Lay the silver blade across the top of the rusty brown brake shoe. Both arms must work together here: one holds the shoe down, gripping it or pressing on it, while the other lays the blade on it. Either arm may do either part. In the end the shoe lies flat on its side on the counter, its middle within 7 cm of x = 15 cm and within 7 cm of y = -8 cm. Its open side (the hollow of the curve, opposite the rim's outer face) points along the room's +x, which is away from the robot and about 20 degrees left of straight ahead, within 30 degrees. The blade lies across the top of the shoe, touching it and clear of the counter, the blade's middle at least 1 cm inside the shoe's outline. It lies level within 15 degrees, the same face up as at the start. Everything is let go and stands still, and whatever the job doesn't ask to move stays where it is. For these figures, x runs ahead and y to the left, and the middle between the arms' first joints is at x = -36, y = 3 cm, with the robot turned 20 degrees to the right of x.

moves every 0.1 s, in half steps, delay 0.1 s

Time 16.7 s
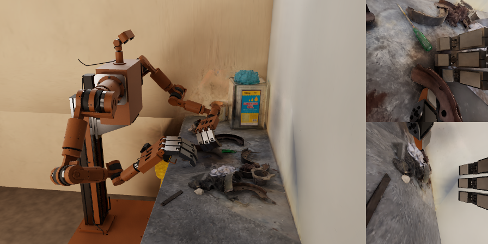C520 R494673599561573530444512582096e374665550 L539709718535593514546497411032e487656797

R504490516497488506500 L500496502
R506492513495488507493 L500494502500500500512
R508488521493482511493 L500492502500500500513
R509486523493480513500 L502492502
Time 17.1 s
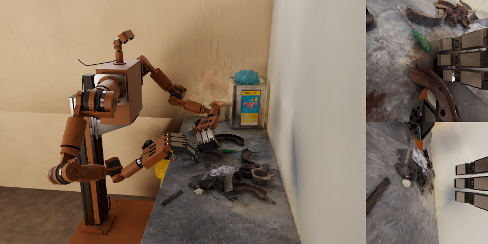C520 R496671603552578534435511575089e374661544 L539708718535593514545496411043e487656797

R504490514497488508500e492484487 L502494500
R504492516495486507500e493486491 L500488500500500500507
R508484519493482509500 L500478502500500500507
R507488525493480513500 L500476500
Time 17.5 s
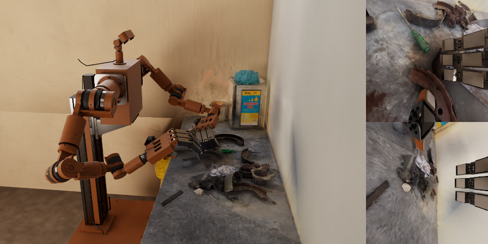C520 R498668606542583537425509566089e375657539 L539706718535593514545497411050e487656798

R504492516497488508500 L500486502
R504492514495488507495 L500482504500498500500
R506488521493482509495 L498474504498496500500
R509488523493482511500 L498472504498494500500
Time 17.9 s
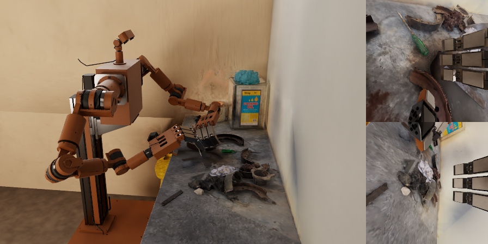C520 R499666610532587538418506557083e377653534 L539701718535593514546496411050e486656799

R506490515495488507500 L498480504
R504492520493488507500 L497488506498494500500
R509492523491486507500e510502499 L495490511496488500500
R509492527489484507500e512508503 L495490513496486502500
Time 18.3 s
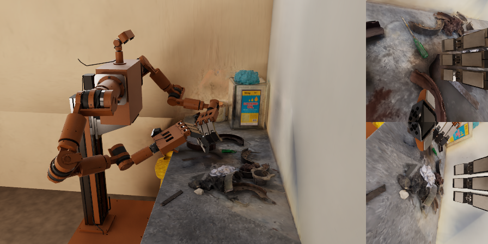C520 R501664614523590536412503548083e379651532 L539697719534593514550495414050e484658803

R506494521491486505500 L495490511498488502500
R508496521491488505500 L495494511498488500506
R509500525489490505500 L493498513496484500506
R509498527486490504500 L491498513496484502500
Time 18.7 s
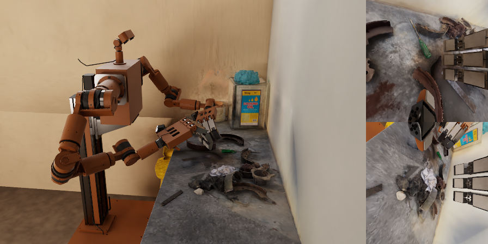C520 R504663618516594531408502539083e382654534 L538695721531594515559493420055e478662808

R511498527486488504500 L493500513496484502500e459526515
R506502519490492503500e519516512 L495502509498488500500e470520505
R504500520490492503500 L495500509498488500500
R509498523488490503500 L493498513496486502500
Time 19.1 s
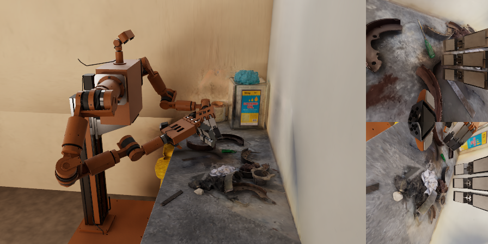C520 R506663623511596525406502533083e385661540 L537695723528594516568492427055e470667811

R513500525486490502500 L493498513496484502500
R511498527486490502500 L493500513496484502500
R508498519490492503500 L493502511498488500500
R508500519490492503500 L493500509498488500505
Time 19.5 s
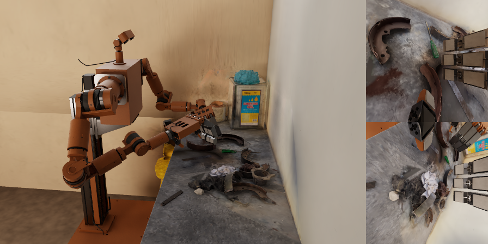C520 R509663628507598517404502526083e392666544 L536695726525595517576491435055e462671814

R509502525486490502500 L493498511496486502505
R509500527486490502500e535532546 L493500513496486502500
R509500525488490503500e535536558 L493500513496484502500
R504500522492490503500 L493500509498488502500
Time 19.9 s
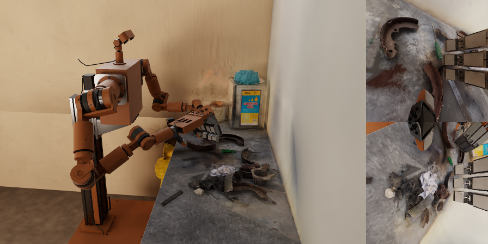C520 R511663632505600508402503520083e400670549 L535695728522596517582491444059e455673817

R505502524492492501500 L493500509498490500500
R503506526490494501500e525520541 L495498509496488500500
R503506528490494501500e524522548 L495500511496486502500
R501508530492494501500 L493500511498488502500
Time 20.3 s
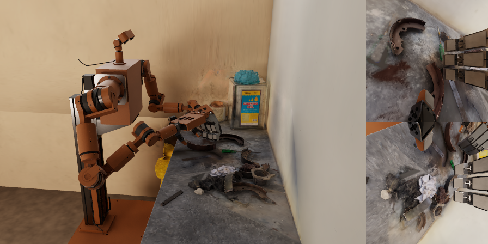C520 R512664638502600503401502514083e407674557 L534695730520597517587490452059e448675818

R503508528492494501500 L493500509498488502500
R502506522492494501500 L495498507498490500500
R501508522494496499496 L495500507498490500505
R501510524494496499500e504514538 L495500507496490500505
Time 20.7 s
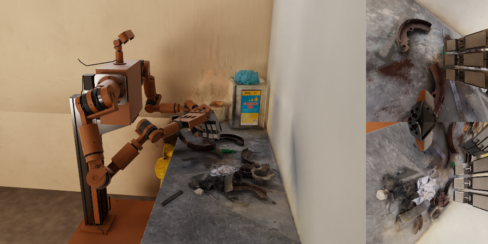C520 R514665643502600498401502511080e412677562 L533695732517597517591491460061e442676819

R499512524494496499500e505514542 L495500507496490502500
R497512527 L495500507498490502500
R499510526496498498500 L497498508498490500500
R499512526494496499500 L495498509498492500500
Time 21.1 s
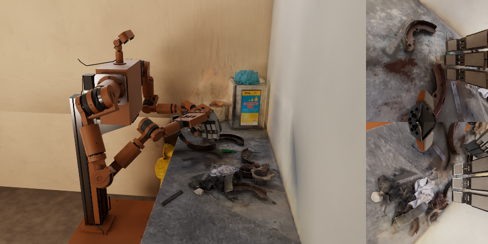C520 R514668648502600495400503509078e414679569 L532695734515597516594491468063e437677819

R499512526494496499500 L495498507498492500500
R500506514 L496500502498494502500
R498508516496498500500 L496500504498494502500
R499512522494496499500 L497498506498492500500
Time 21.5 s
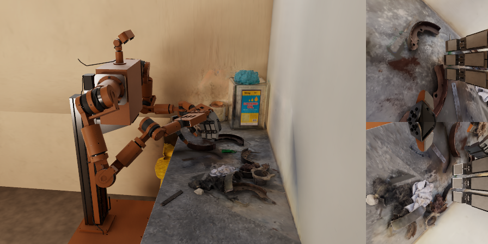C520 R514670653502600492400503507078e415680573 L531695735513598516596491473063e432678818

R499512524494496499500 L495498507498490500500
R499510524 L495500507498490500500
R499510524496498498500 L495500507498492500500
R499512524494498497500 L494500505498492502500
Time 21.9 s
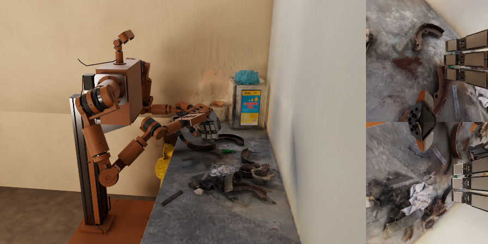C520 R514672658503599490400503505078e417680577 L530694737512598515598491480063e427678817

R499512524494498499500 L497498506498490502500
R498510520 L497498506498492500500
R498510520496496498500 L494500505498492500505
R499512524496496498500 L494500505498492502505
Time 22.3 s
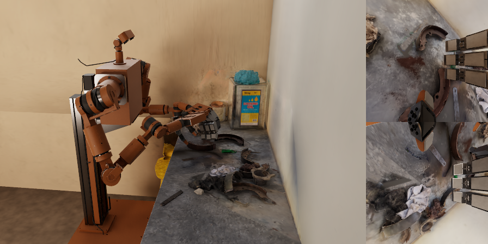C520 R514675663503599486400504503078e418681581 L530694738510598514599492487065e423678816

R499510524496498498500e501504526 L495498507498492502500
R499510524494498499500 L497498506498490500500e474504481
R499510526496496498500 L496498504496490500500e473504479
R499512524496496498500 L494498505496492500500
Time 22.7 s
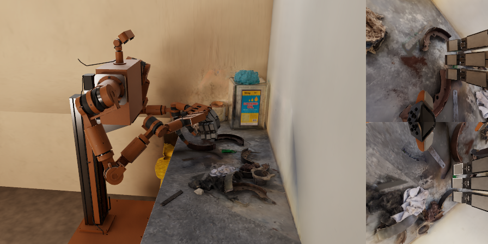C520 R515677668504599483400505501078e419681586 L529694740508599514600492494067e418679814

R497512525496498498500 L495500507498492500500
R498510520496498498500 L496500504498492502500
R498510520496498498495 L496498504498492502500
R499510522496498498495 L497498506498492500500
